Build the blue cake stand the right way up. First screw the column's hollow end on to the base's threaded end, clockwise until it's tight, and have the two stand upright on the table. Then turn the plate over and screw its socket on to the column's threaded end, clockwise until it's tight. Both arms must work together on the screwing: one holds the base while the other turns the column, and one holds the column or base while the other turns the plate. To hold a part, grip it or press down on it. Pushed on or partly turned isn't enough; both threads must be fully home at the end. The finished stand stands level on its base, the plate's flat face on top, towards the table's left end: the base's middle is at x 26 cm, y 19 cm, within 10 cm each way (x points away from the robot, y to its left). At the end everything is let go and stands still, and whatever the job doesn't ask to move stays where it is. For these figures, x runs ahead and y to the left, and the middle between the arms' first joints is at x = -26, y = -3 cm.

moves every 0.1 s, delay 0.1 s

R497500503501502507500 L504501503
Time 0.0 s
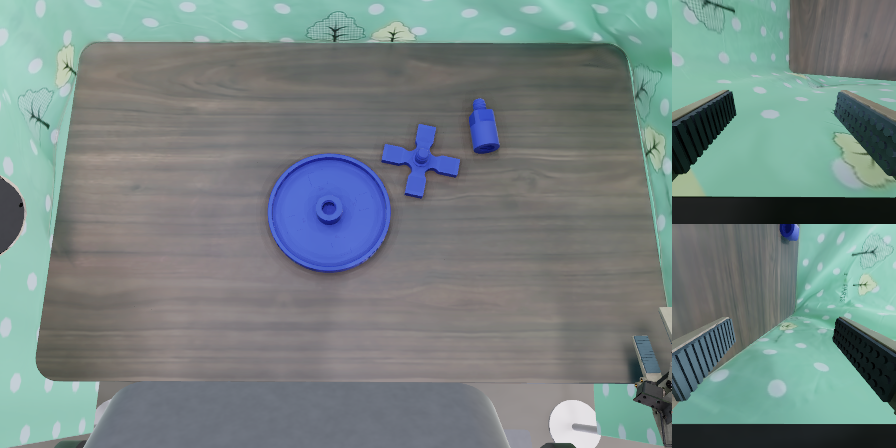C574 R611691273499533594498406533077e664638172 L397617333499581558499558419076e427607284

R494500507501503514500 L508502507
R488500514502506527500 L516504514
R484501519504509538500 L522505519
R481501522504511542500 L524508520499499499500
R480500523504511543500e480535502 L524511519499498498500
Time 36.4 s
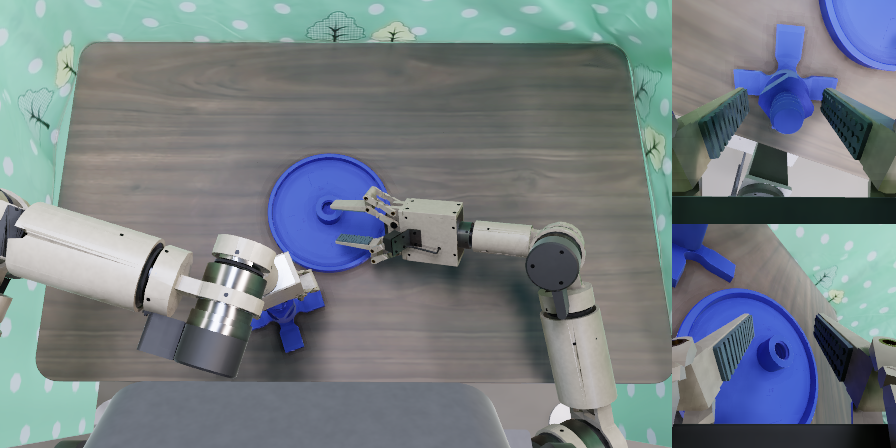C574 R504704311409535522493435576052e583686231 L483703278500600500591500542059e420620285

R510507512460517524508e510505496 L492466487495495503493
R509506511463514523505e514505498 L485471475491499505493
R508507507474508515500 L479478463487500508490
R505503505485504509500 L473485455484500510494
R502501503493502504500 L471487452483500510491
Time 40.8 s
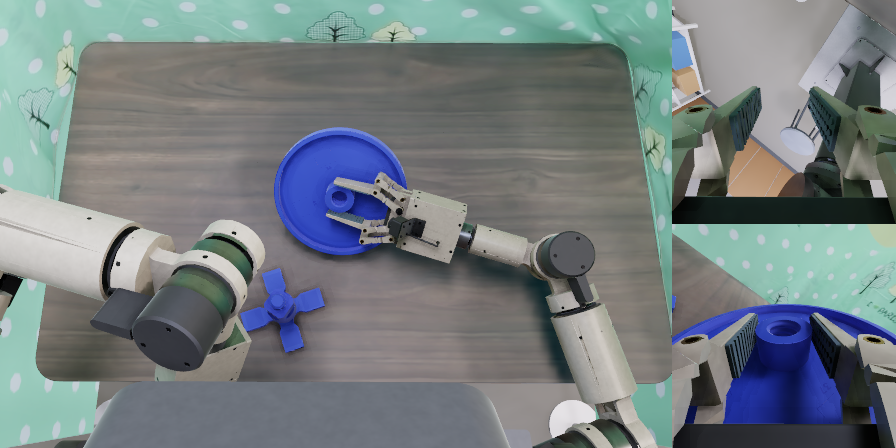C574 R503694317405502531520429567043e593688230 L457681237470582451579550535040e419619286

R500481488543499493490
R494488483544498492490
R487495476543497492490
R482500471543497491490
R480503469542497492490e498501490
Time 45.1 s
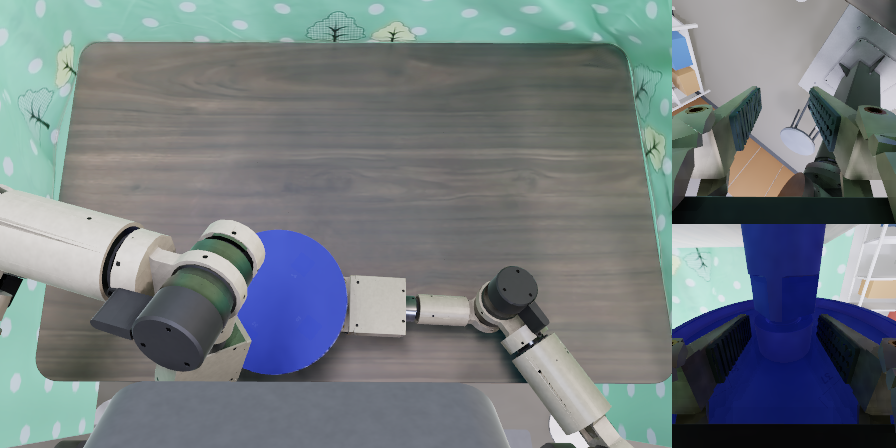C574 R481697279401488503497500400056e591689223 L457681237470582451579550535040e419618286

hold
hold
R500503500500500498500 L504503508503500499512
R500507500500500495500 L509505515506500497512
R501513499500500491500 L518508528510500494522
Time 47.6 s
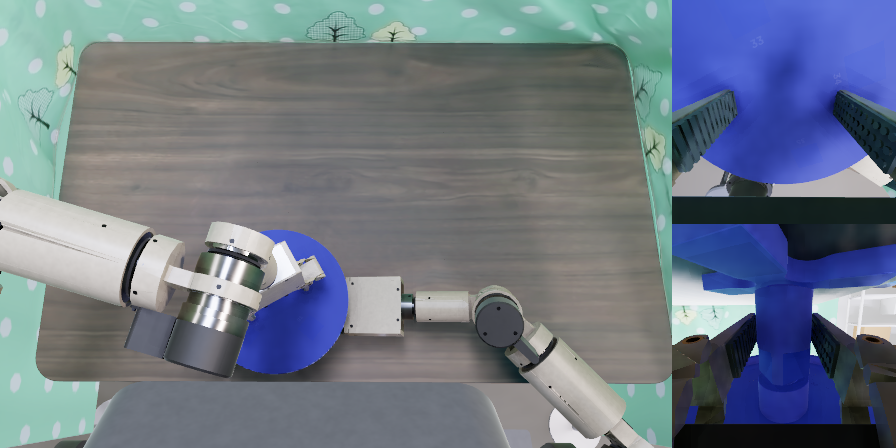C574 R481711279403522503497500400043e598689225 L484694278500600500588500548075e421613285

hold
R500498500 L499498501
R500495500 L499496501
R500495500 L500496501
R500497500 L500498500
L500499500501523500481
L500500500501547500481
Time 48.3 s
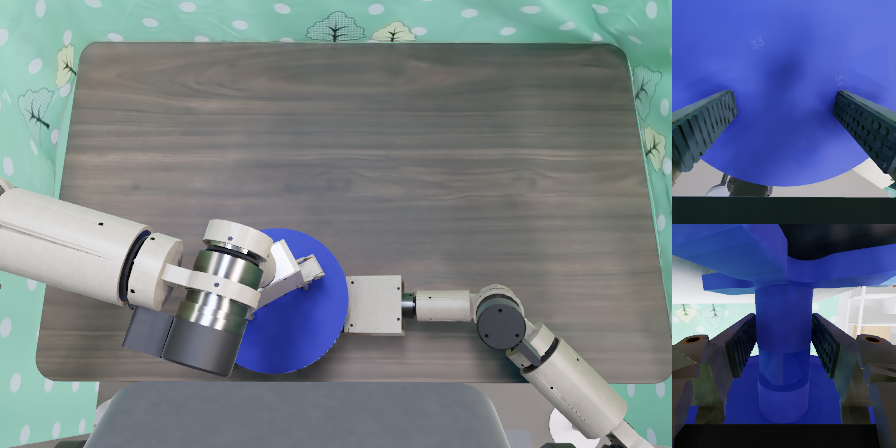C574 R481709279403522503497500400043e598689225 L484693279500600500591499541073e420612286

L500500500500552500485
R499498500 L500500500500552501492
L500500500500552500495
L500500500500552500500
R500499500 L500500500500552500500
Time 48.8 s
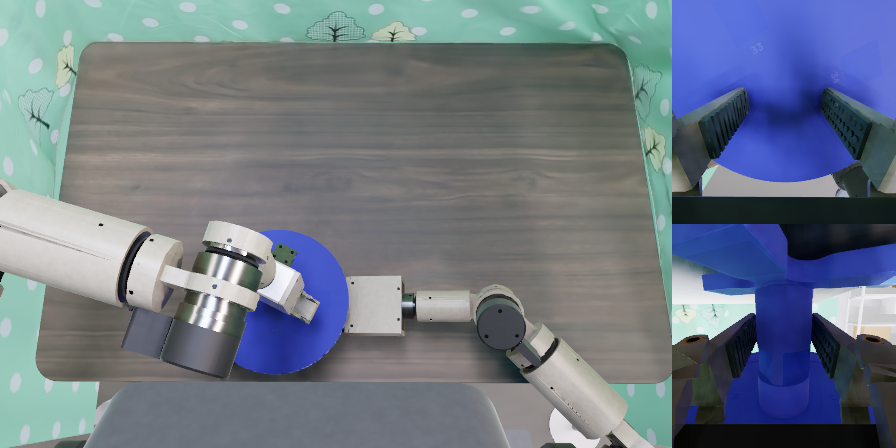C574 R481710279403522503497500400043e598689225 L484693279501600500584500446059e420613286

L500500500500552500500
R500499500 L500500500500552500500
R500498500 L500500500500552500500
L500500500500552500500
L499500500500552500500
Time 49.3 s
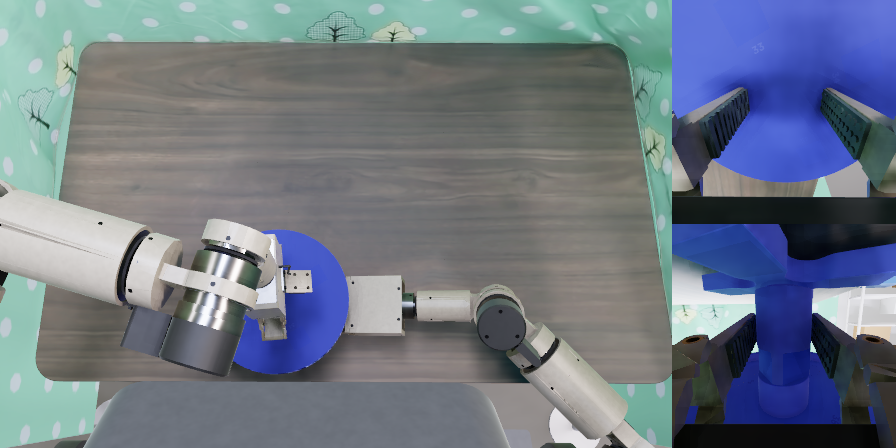C574 R481709279403523503497500400043e598689225 L484693279501600500498500400059e420615286

L500500500500553500500
L500500500500553500500
L500501500500552500500
L500501500500552500500
L500500499500553500500
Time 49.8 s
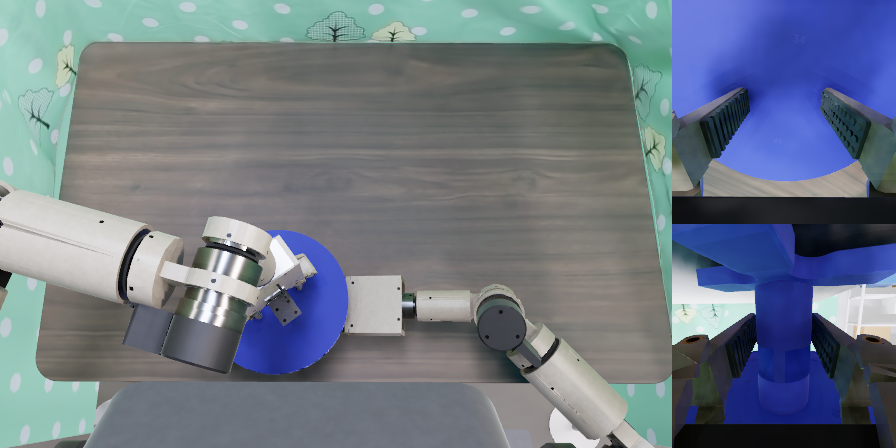C574 R481709279403522503497500400043e598689225 L484693279500600500414500450059e420616286

L500500499500553499500
L500500500500529499500
L500500500500505500500e500495500
Le501495500
hold
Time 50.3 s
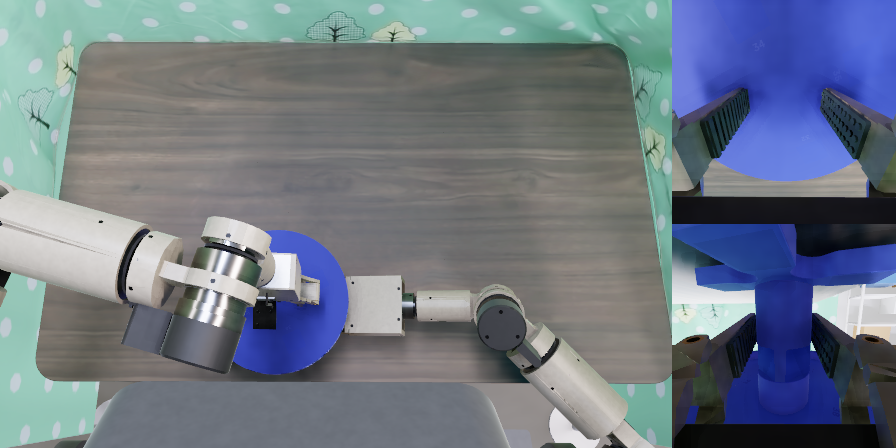C574 R481709279403522503497500400042e598689225 L484693279501600499400501503058e420615286

hold
hold
L500500500500515500500
L500500500500530500500
L500500500500500500500
L500500500500500500500
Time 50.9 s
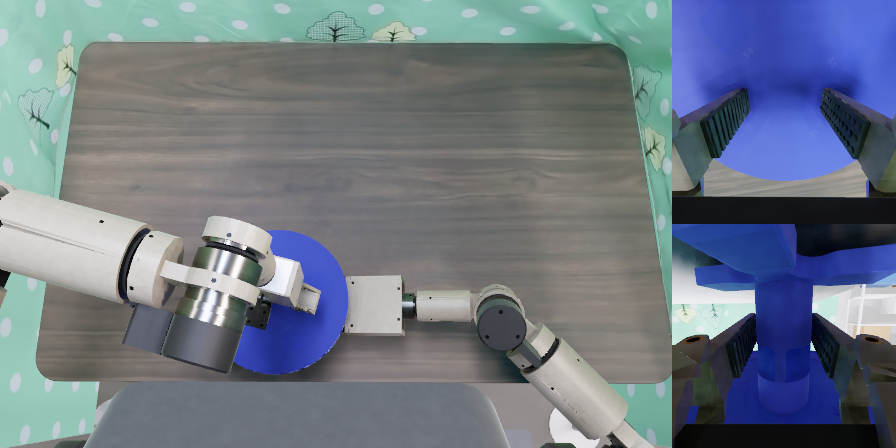C574 R481709279403522503497500400042e598689225 L484693279501600499402501521058e420615286

L500499500500510500500
L500499500500503500500
hold
hold
L500495500
L500490500
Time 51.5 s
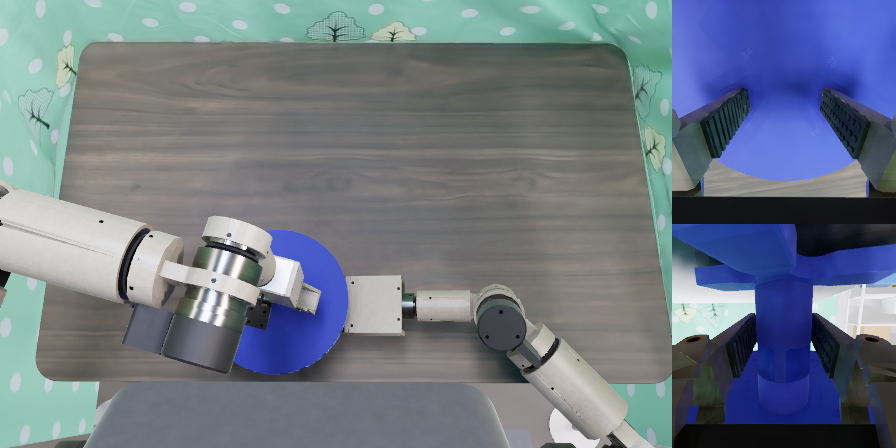C574 R481709279403522503497500400042e598689226 L484693279501600499403501525058e420615286

R498500506500501500490 L499485492497500500500
R495500512500502500490 L499482484494500500500
R490500524500505500490 L498485472489500501500
R486500534500507500490 L497489461485501501500
R484499538500507500490 L497491459484501501500
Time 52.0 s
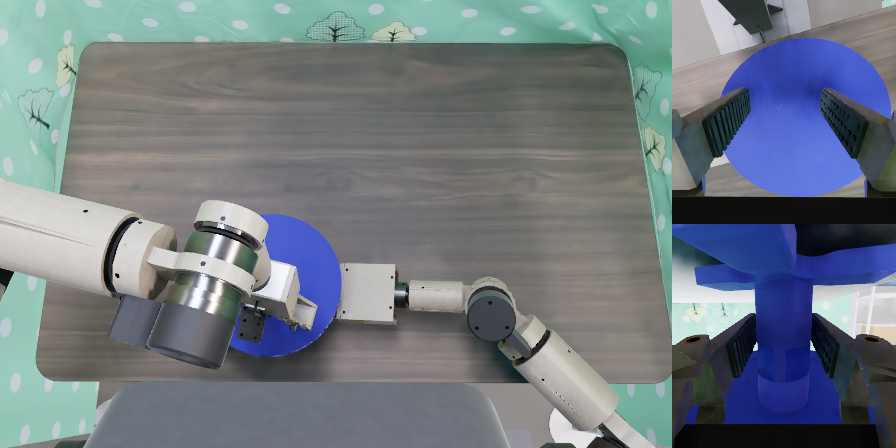C574 R478709287403522508491500400042e594688229 L482685269499599486403503525057e421613286

R484499540500507500490 L497492460484500501500
R483499540500508500490 L498494470488500501500
R483499540500508500490 L498496481493500501500e500498500
R483500540500507500490e484485527 L499498491497500500500e499494500
R483499540500507500490e483482529
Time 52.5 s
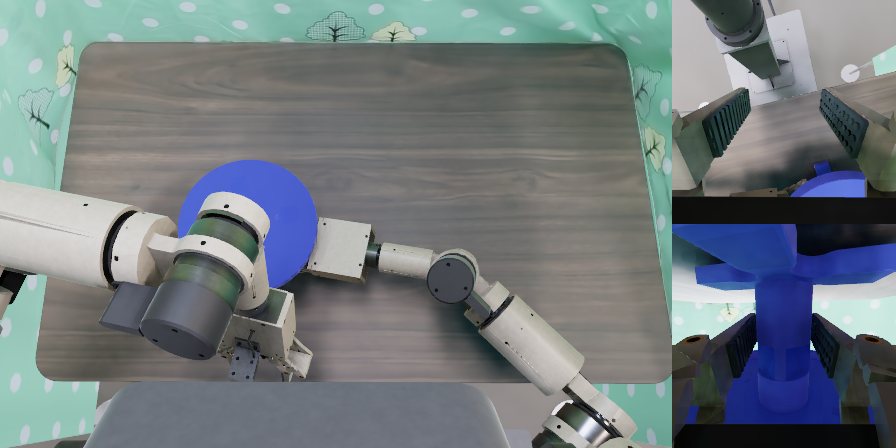C574 R469709309405522523477500403042e584682240 L481682253497594465403506525057e421615285

R485500538500507499490
R486499535500507500490
R489501524500505500490
R493503514
R497503507
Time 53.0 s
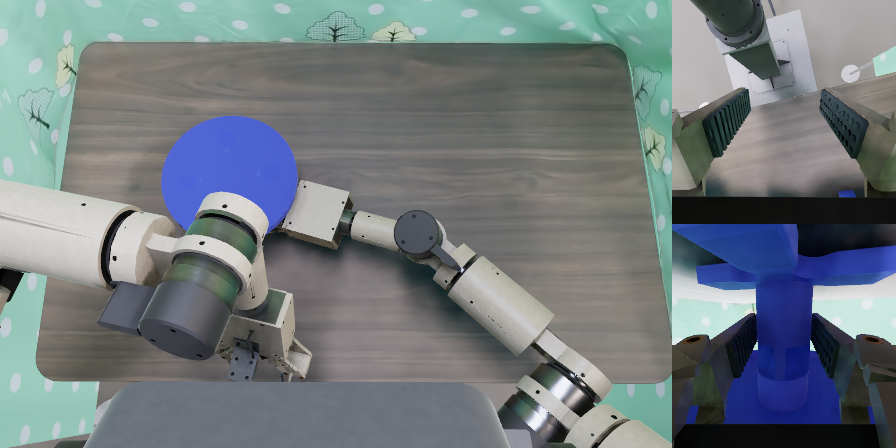C574 R462709325408522533466500406042e574673251 L481682253498594465403507525057e421614286

R499502502 Le500493500
R500502500 Le500493500
hold
hold
hold
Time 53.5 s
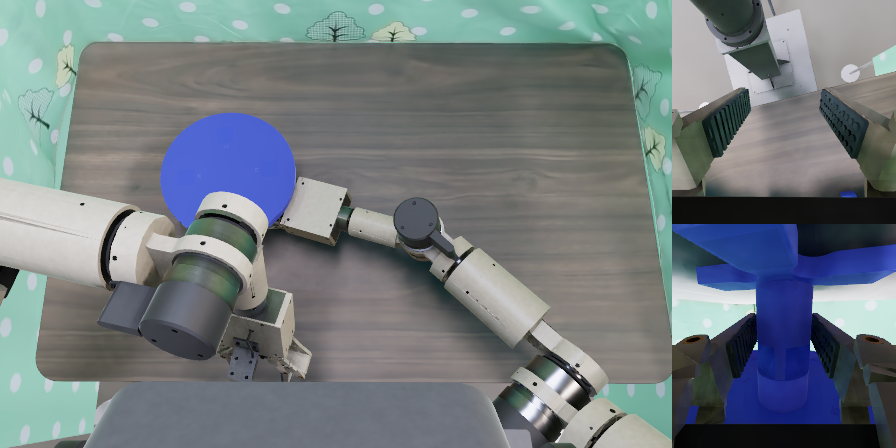C574 R462710327408522533466500406042e572671252 L481682253497594466403506525057e420613286

hold
hold
hold
hold
R500500500500500500521
R500500500500500500521
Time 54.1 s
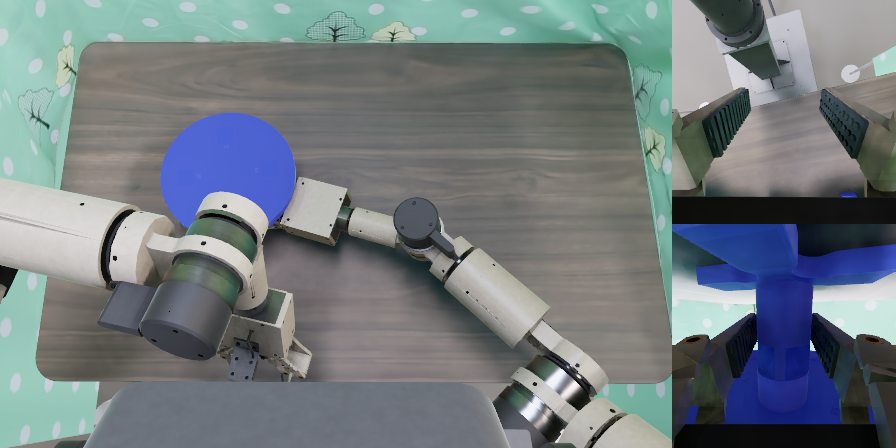C574 R462710327408522533466500406043e572671252 L481682253498594465403507525057e420613286

R500501500500500500519
R500500500500500500505
hold
hold
hold
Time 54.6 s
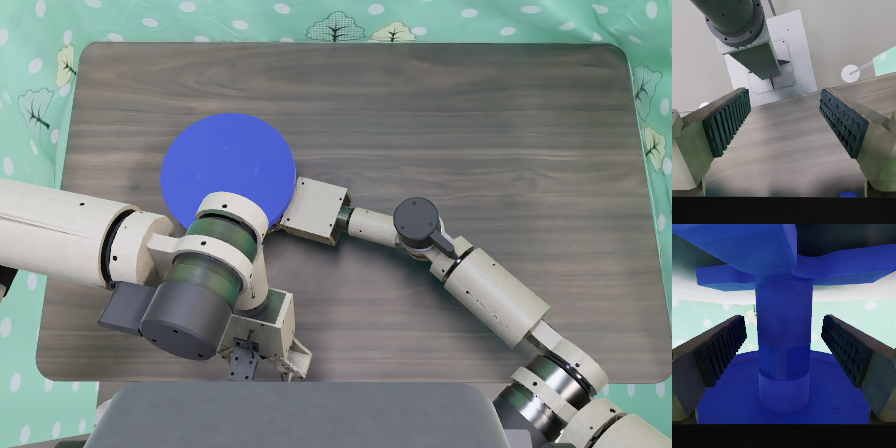C574 R462710327408522533466500406062e573671252 L481682253498594465403507525057e420613286

R505500498
R510500497500500499500
R519500492500499497500
R526500488499498497500
R530501480499498497500
R531500476499498497500e541519485
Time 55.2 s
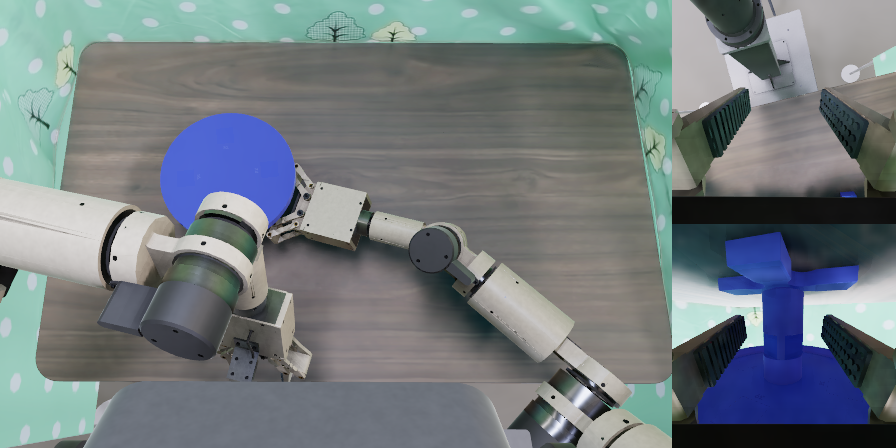C574 R471709322409526531467500405062e584678248 L481682253498594465403507525057e420613286

R531500472499498497500e538517481
R531500470500498497500
R523500477
R515501485499499499500
R507500492
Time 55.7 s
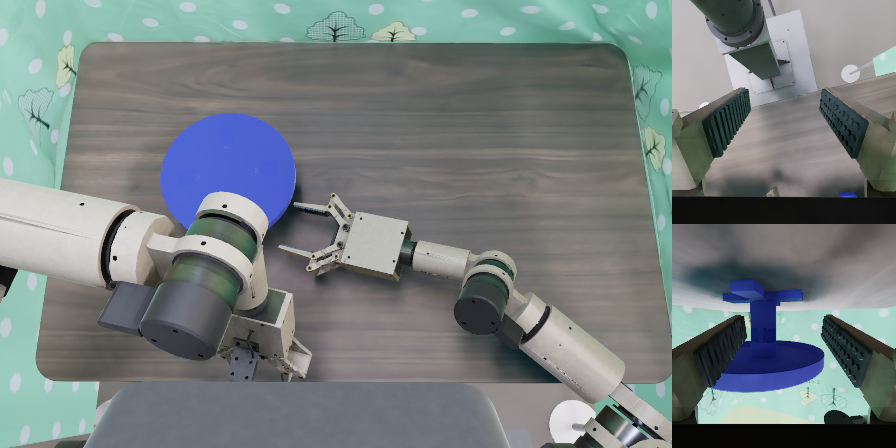C574 R485709309409530528471500404062e599686238 L481682253498594465403507525057e420613286

R502500498
hold
hold
hold
hold
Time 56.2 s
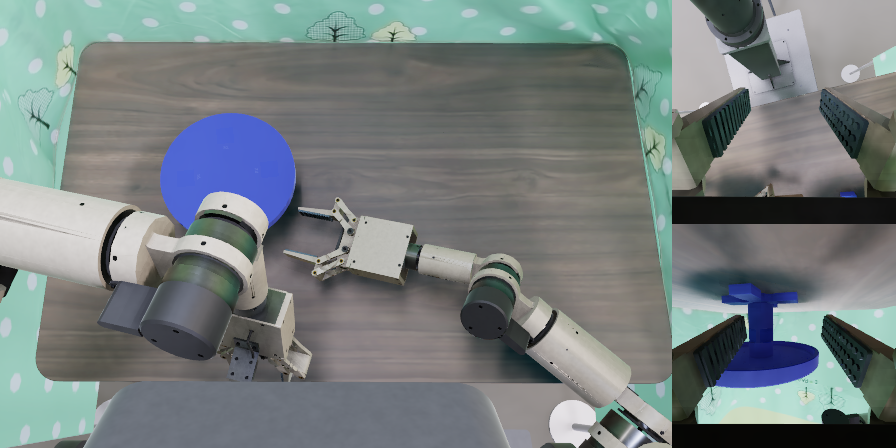C574 R486709308409530528471500404062e601686237 L481682253498594465403507525057e420613286

hold
hold
hold
hold
hold
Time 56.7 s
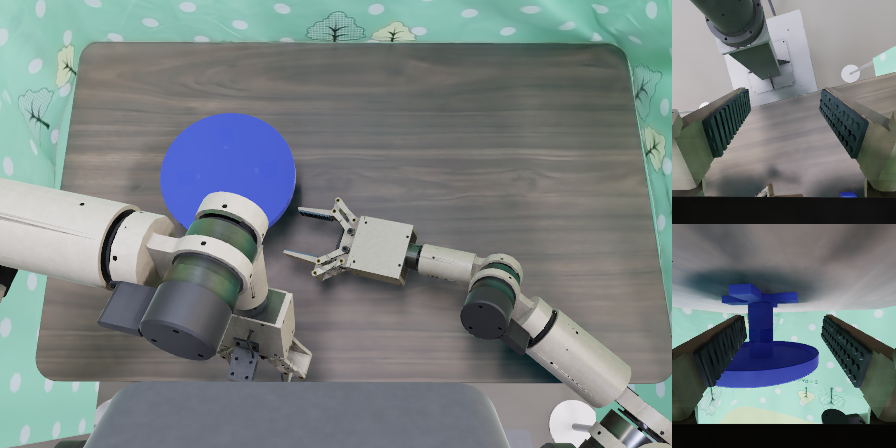C574 R486709308409530528471500404062e601686237 L481682253498594465403507525057e420613286

hold
hold
hold
hold
hold
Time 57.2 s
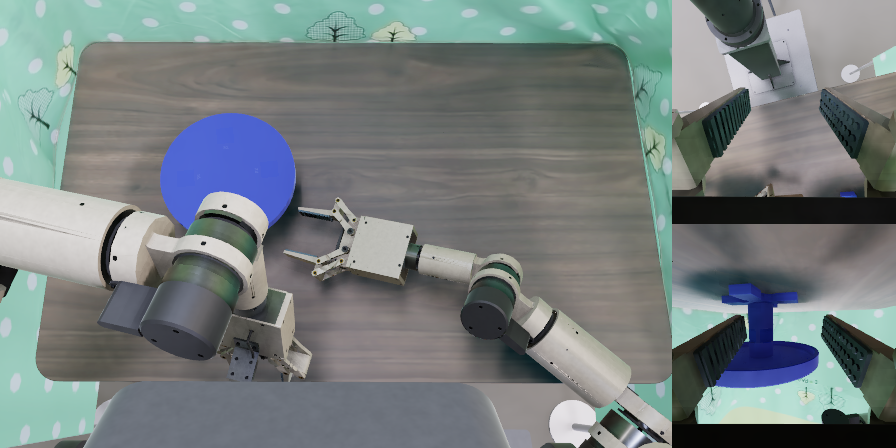C574 R486709308409530528471500404062e601686237 L481682253498594465403507525057e420613286

done
